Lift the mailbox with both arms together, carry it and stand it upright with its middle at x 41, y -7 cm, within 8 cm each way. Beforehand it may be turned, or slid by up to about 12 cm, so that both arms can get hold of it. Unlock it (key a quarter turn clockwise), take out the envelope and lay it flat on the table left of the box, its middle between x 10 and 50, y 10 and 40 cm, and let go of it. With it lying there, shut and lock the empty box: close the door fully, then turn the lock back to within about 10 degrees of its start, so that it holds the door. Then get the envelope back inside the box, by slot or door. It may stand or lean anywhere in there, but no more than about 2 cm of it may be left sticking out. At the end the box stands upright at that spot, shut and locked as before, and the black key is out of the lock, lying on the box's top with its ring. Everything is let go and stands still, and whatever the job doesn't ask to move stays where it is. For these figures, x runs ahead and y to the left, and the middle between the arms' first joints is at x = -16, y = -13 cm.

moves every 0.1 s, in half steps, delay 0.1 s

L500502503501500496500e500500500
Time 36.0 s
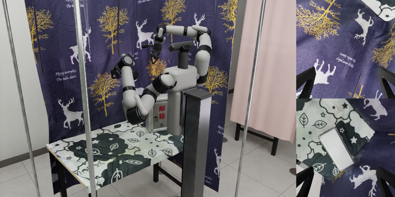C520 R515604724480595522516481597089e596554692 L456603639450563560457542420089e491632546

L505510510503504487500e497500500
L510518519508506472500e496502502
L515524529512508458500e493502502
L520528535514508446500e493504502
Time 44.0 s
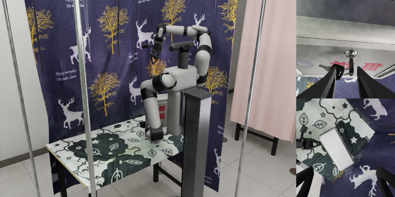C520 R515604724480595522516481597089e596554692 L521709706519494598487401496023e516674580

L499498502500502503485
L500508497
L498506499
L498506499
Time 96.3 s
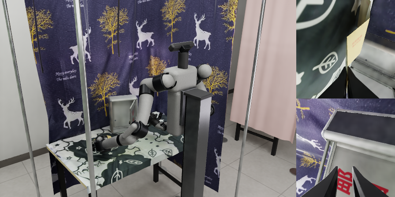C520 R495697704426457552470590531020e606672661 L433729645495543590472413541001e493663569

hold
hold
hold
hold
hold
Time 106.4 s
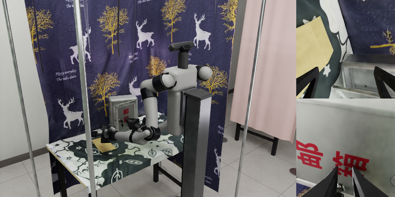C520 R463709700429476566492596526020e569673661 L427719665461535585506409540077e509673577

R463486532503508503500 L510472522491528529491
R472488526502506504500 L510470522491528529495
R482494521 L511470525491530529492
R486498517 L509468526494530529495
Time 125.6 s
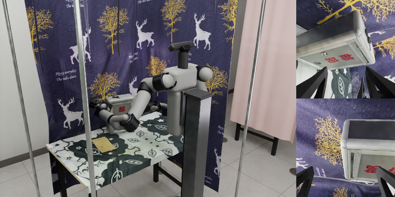C520 R486676712424489564491599507089e604663681 L435678675503526596538410523054e482651562

L503542456498488487509
L505554444497486485505
L511544462498490487500
L507538464498490487509
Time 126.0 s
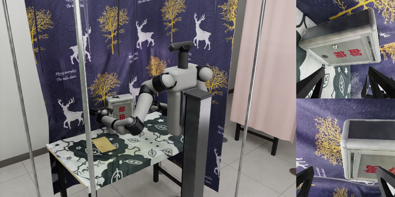C520 R486676712424489564491599507089e604663681 L436686667498527596529408527062e488653558

L503542456498486487509
L501552446496484486505e552524488
L508548460498488487500e542524496
L507542461498490487508
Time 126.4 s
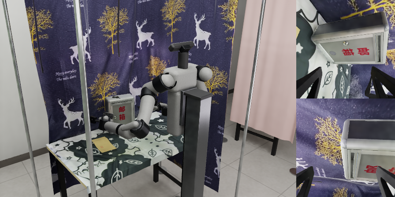C520 R486676712424489564491599507089e604663681 L436694659492529596519406530071e495656556

L503544453498488487508
L501552443496484486505
L509542461498490487500e540520502
L508538465499490489509e538522508
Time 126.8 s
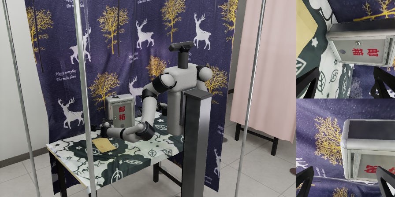C520 R486676712424489564491599507089e604663681 L437702650487532594509406533078e502658554

L502544457499488489509
L501554449498486487505
L507562454498488487500
L509556468498492490500e522518514
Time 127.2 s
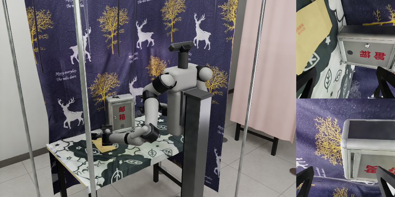C520 R486676712424489564491599507089e604663681 L437711642482534592499406534086e507661555

L508548478498494493500e517518517
L506530490501496496500
L500520500
L500522503
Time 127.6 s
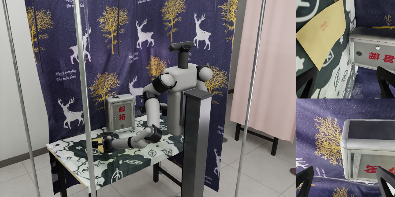C520 R486676712424489564491599507089e604663681 L438720637479536591493407535086e510663556

L502524501
L499518502
L497514503e500508513
L499514502e502508513
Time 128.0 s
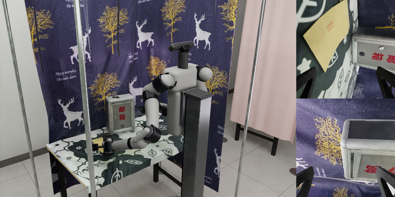C520 R486676712424489564491599507089e604663681 L438724636479536591493407536086e509664557

L502512504
L503512503
L506510505
L503504503
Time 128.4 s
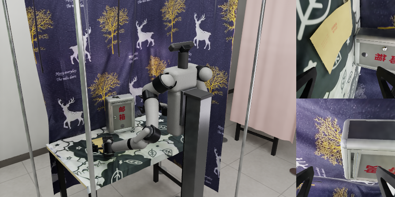C520 R486676712424489564491599507089e604663681 L438727636479536591493407536086e509665559

L502502504
L500500506
L502500504
hold
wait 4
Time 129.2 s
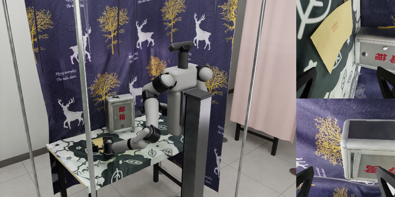C520 R486676712424489564491599507089e604663681 L438727637480536591493407535086e509665559

hold
L499504504500498497500
L501508508
L499510507
L496510505
L496512507
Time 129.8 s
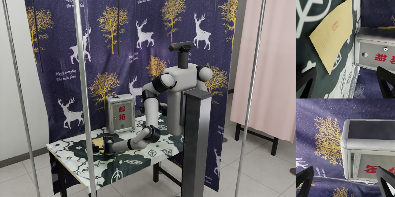C520 R486676712424489564491599507089e604663681 L438728638479536591492407535086e509665560

L498508509
L498508506
L496508505
L498510506
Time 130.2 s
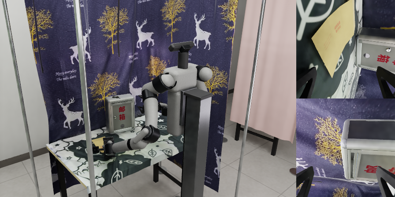C520 R486676712424489564491599507089e604663681 L438731639479536591492407535086e508666561

L496508505
L496506502
L497506500
L498506499
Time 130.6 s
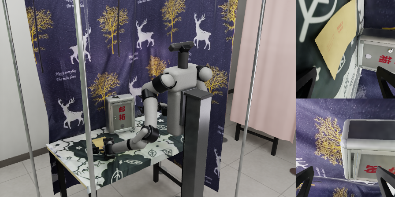C520 R486676712424489564491599507089e604663681 L438732640479536591492407535086e507666562

L498508499
L500510497
L500500500500500500500
L500500500
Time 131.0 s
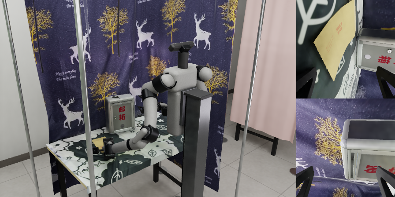C520 R486676712424489564491599507089e604663681 L438732641479535591492406534086e506666563

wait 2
L498500509
L499502517
L496500523
L495500522
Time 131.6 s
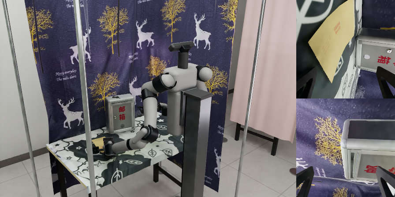C520 R486676712424489564491599507089e604663681 L438732643479534592492406533086e506667564

L495502519
L496502515
L497504510
L495504512
